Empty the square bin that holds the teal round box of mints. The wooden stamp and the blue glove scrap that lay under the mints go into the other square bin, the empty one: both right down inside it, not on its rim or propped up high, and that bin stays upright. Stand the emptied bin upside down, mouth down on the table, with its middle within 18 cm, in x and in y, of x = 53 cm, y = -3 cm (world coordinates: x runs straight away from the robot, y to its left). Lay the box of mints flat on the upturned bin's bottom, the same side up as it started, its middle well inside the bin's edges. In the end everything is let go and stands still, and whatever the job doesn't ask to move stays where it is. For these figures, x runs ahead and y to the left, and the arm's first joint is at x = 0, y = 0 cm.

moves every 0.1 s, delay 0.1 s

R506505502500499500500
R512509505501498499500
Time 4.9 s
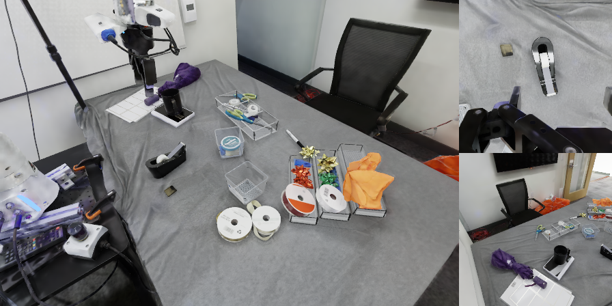C542 R434577401482598493446496584087e342473358

R529523512501495497500
R544534518502492496500
R559546524503489496500
R568554527503487496500
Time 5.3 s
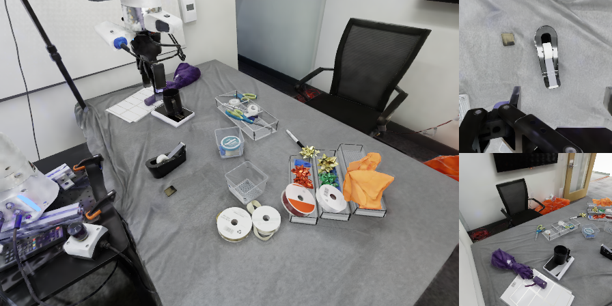C542 R440582403486599494443497582087e348473362

R574558530503487496500
R577559532504487496500
R578559533504487496500
R578558533505487495500
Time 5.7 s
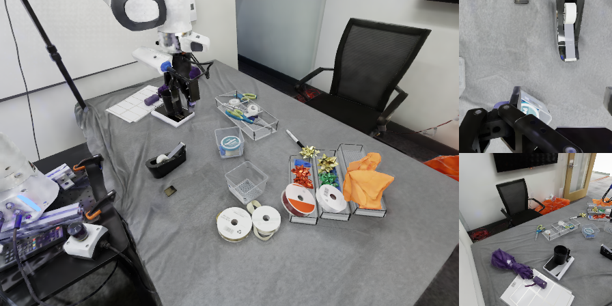C542 R461601412493600495431499573087e368480374

R574554531504487496500
R570550528504488496500
R561541524504490496500
R553535522505492497500
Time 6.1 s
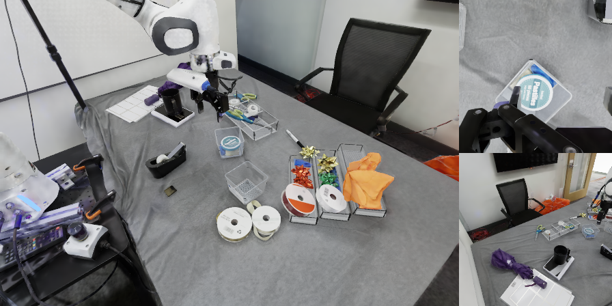C542 R478615418497600496424501565087e383489382

R540524518504494498500
R530516515504495498500
R521508511504497499500
R513503509504498499500
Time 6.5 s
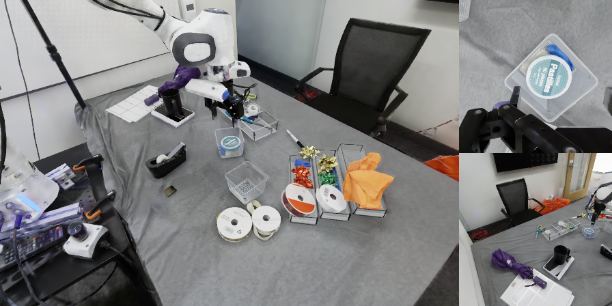C542 R488623421500600497420502560087e392497386

R509500507504499500500
R507499505503499500500
R506499505503499500500
R505500505503499500500
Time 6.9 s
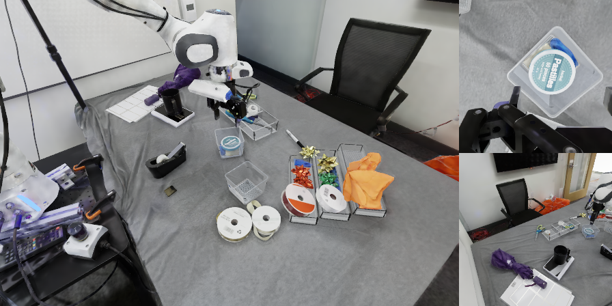C542 R490623422500600498420502560087e393498387

R504501504
R502501502
hold
hold
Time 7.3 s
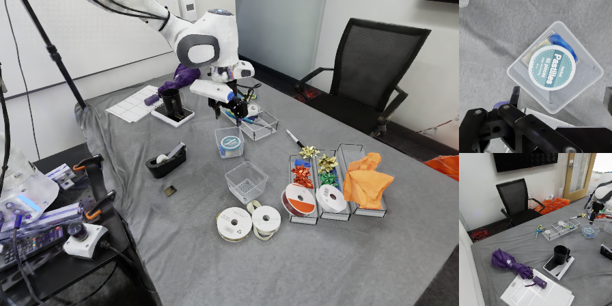C542 R490623423500600500420500559087e393499386

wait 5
R499507498
R499515498
R498531496500499500494
R497544495500499500494
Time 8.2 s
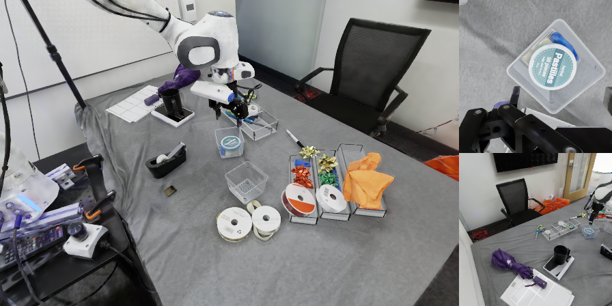C542 R491625423500600500419500559086e394500387

R497549495500499500495
R496549496
R497540498
R498532499
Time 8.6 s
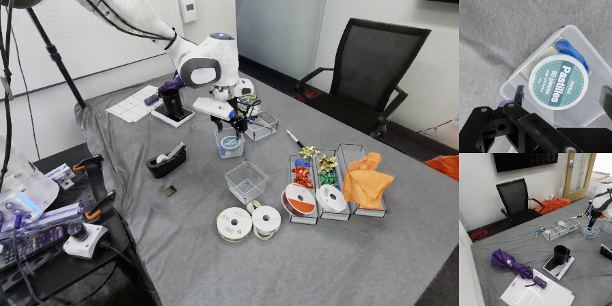C542 R490641422500600500419501559080e399506389

R499522500
R501515501
R502511501
R502509502
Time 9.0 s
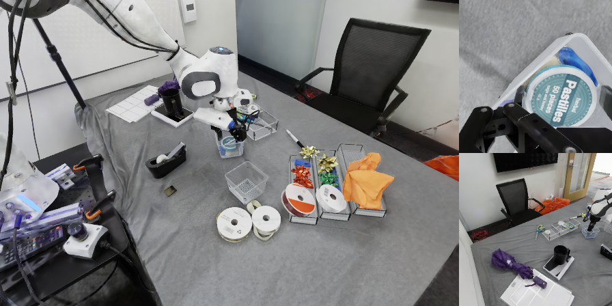C542 R489647422500600500419501559080e401509390

R501506501
R501504501
R500504500
R500503500
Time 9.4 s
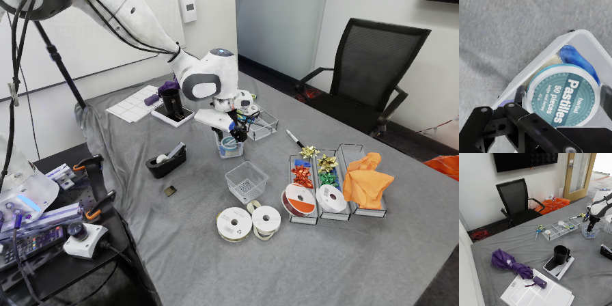C542 R490648422501600500419501558080e402510390

R500503500
R500503500
R500503500
R500503500
R500503500
R499503500
R499503500
R499503500
R499503500
R499503500500500501460
R499503500500500501460
R499503499500500501460
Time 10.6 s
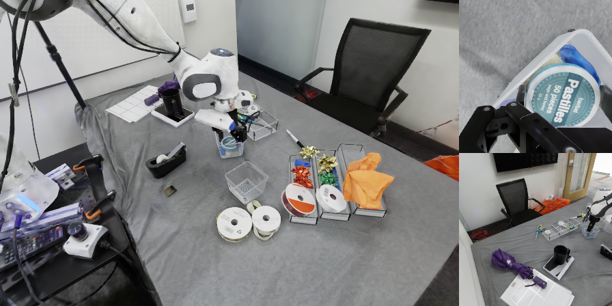C542 R490648422501600500419500558073e402510390

R498503499499500501460
R498503499499500501460
R498503499499500501460
R498503499
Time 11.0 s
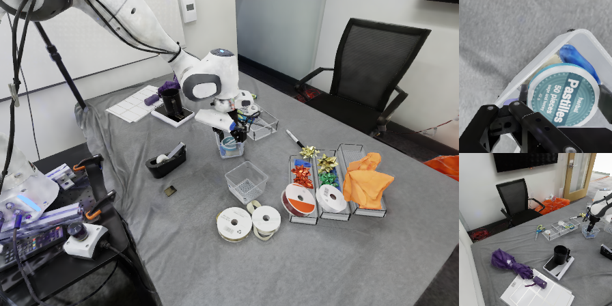C542 R490648422501600500419500558073e402509389

R498503499
R498503499
R498503499
R497496499
R496489498
R494475497
R493462497
R491444495
R489430493
R482433482
R473442470
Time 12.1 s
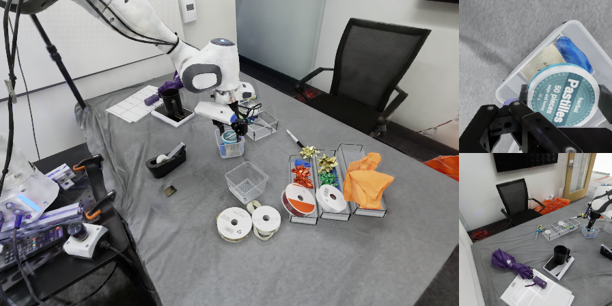C542 R492636423501600502419500558073e399505387

R459462449
R447477433
R439486422
R437489419
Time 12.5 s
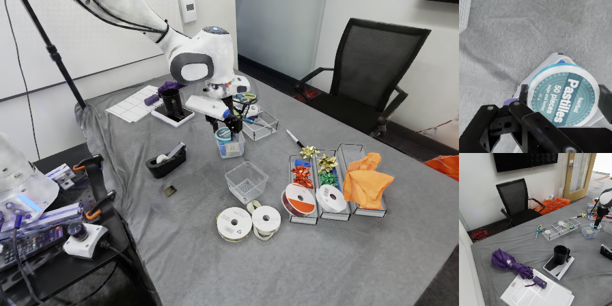C542 R485631412499600501419499558073e393497383

R439497425
R441505433
R451518450
R460527464
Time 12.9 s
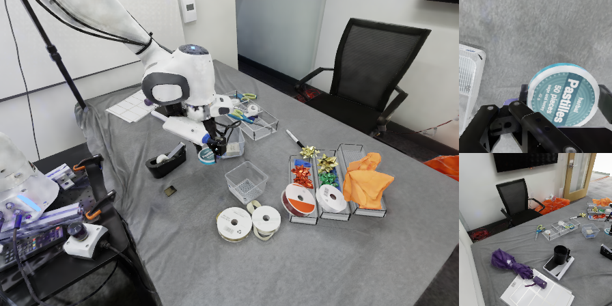C542 R469637388498600499419499558073e389491375

R473530480
R483531490
R491527498
R496524500
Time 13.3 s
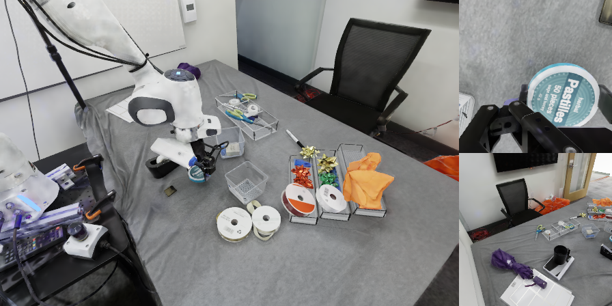C542 R463648383499600499419499558073e392493374

R498516501
R501510501
R503504501
R503502501
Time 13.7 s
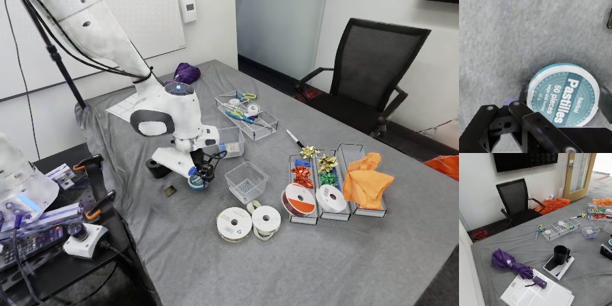C542 R462654383499600499419499558073e396497375

R502501500
hold
R501501500501500499514
R501501500501500499514
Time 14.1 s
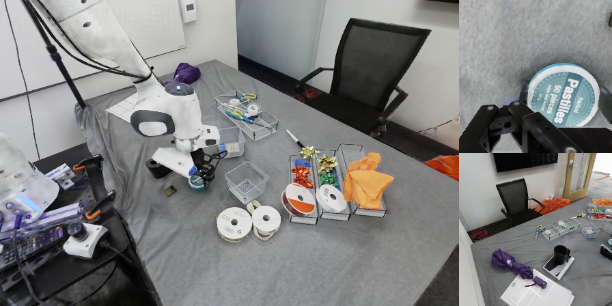C542 R462654383499600499419499558073e396497375

R501501500500500499514
R501499500500501499509
R501488501
R501479501
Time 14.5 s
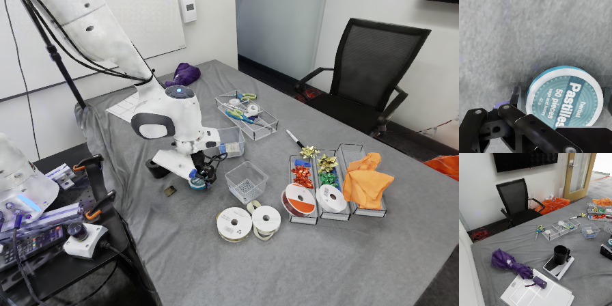C542 R462656383499600500419499558087e396497375

R501462504499499499500
R499446505498498500500
R498434513493494501493
R497427520488490502493
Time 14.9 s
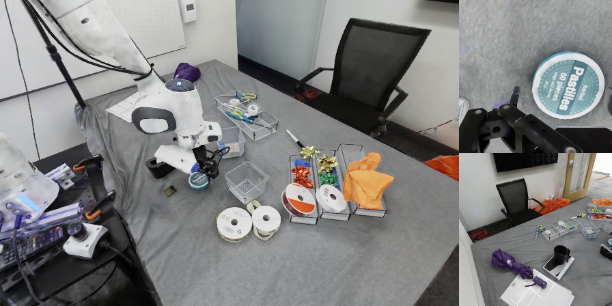C542 R466648385501600499417501556085e392494376

R497429528483487502487
R498435533480485503492
R502452536477483502482
R506467537475481502488
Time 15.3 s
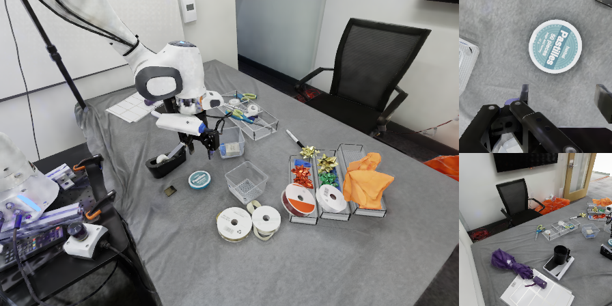C542 R467632395501599487410506542070e384489380

R511480538472479501479
R516488539470478501488
R521494538469478500478
R524496538470479499488
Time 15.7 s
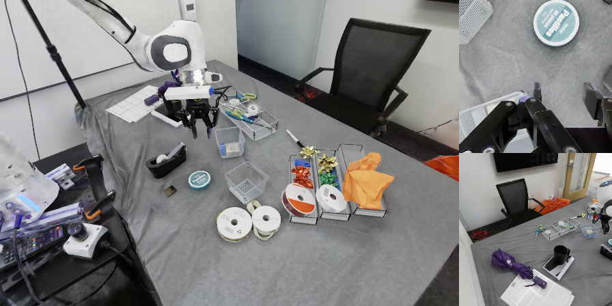C542 R468626411504594466402510516048e382491389

R525499532473482498484
R524500527476485497494
R522503518480488497495
R520504512483490497500
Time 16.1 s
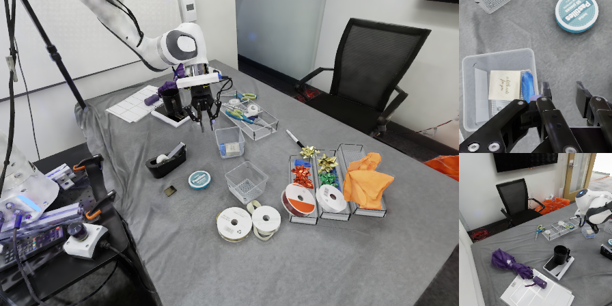C542 R472630424513583446401510492032e386502403

R518501505487493497500
R515496501489495497500
R513490497492498497500
R510485495493499497500
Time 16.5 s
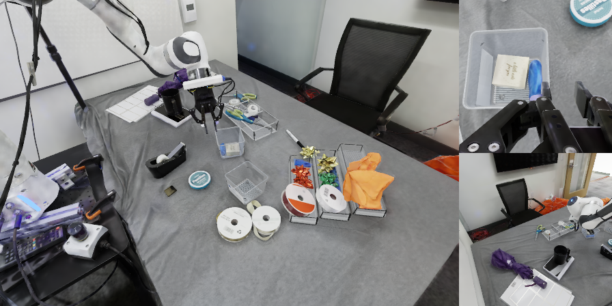C542 R474635427516580442401509485031e387508408

R509483494494499496500
R507483493494500496500
R506483493494500496500
R506483493495500497500
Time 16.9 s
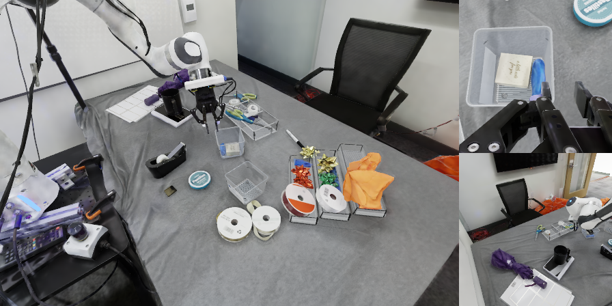C542 R475634427516579441402508484031e388510409

R505486495496500497500
R503490496497501497500
R500493497
R499496498
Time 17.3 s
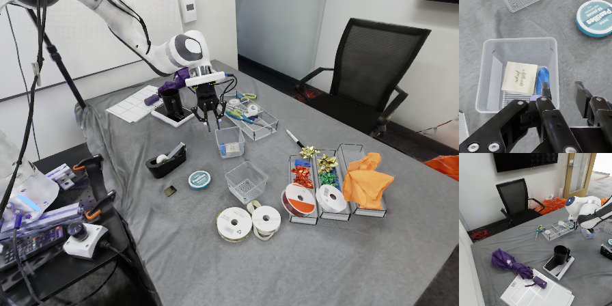C542 R477631426518576438402510484031e388509409

R498498499
R499499499
R499499499
R499499499
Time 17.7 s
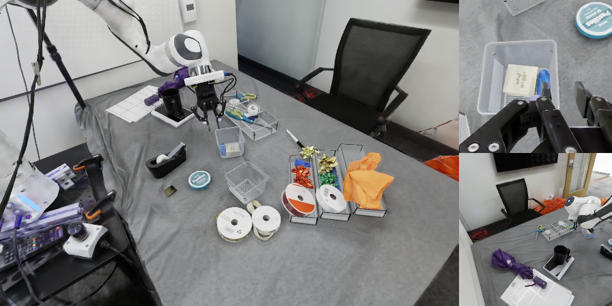C542 R477631426518576437402511484031e387509409

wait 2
R498500499
R498500499
R498500499
R498501499
R501506493501498501500
R503512488
R507521482501497500500
R511528479502497500500
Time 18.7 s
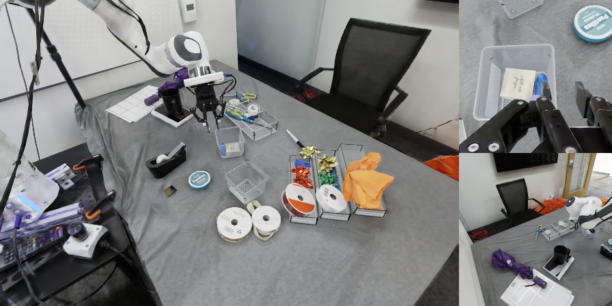C542 R476631424518575436402510484031e387509409

R511529482502497500500
R511527487
R510521495
R509516501
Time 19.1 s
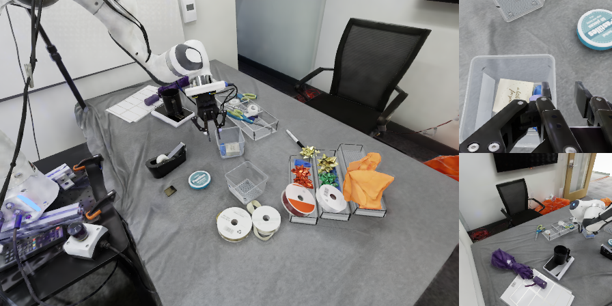C542 R477637417518575437402509483031e389510408

R508512504502499499468
R508510505502499499468
R508508503502499499471
R507506502501499499481
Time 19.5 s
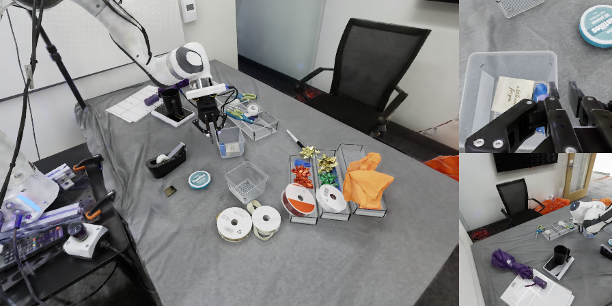C542 R478639418519576438402510482013e389510408

R506504501500500499491
R504503502
R503503501
R502503501
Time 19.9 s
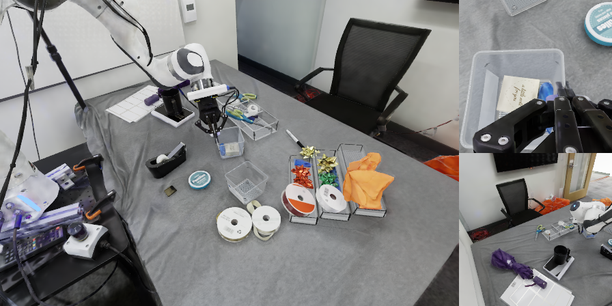C542 R479639418520576438402511482002e390511408

R500503501
R499503500
R499503500
R499503500
R499495500
R499488500
R497479498505499502497
R494471497511497503497
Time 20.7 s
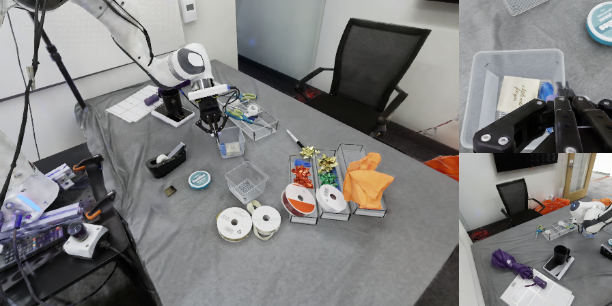C542 R480639418520576438402511482002e390511407

R492463500524491506497
R485457503535487510497
R478455496541487512497
R473454487542488512497
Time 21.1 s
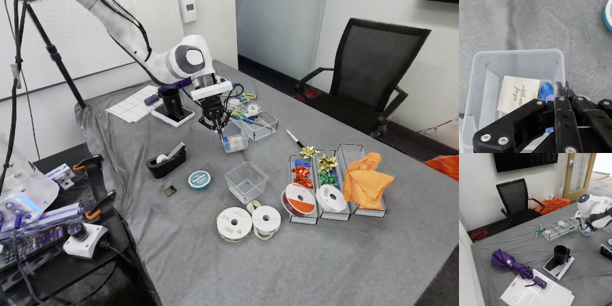C542 R483635421522588458404513477002e390504399

R472460480539488511497
R472468479537487511497
R472480482534487512497
R473490485533487512497
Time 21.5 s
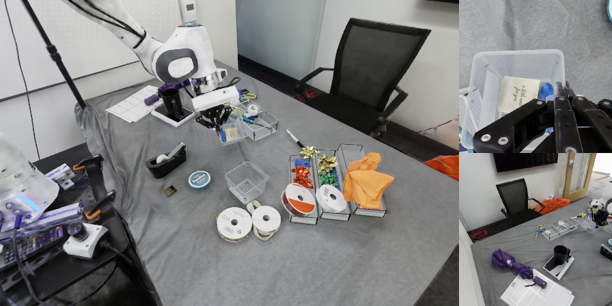C542 R480628414510599503405511472002e389492377

R471498492531487514497
R469504497530486516497
R467507505528486517497
R470509513528486517497
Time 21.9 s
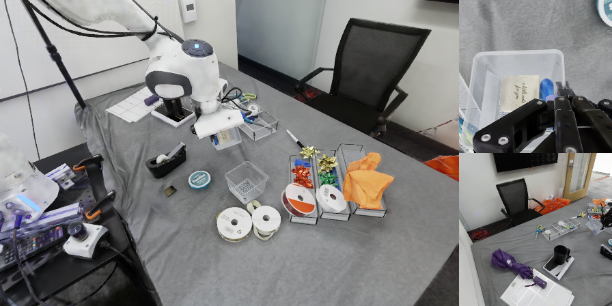C542 R475630410496596529406506466002e392492364

R481509517526488514497
R490508517524489512497
R497507516521491509497
R499506516519493507497
